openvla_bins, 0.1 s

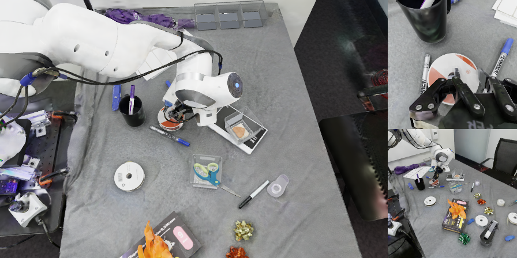R -74 -76 986, -54 12 83, 44 -81 40, 41. Camera 894, 0 -45 -89

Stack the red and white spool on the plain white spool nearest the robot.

128 125 123 128 128 128 4
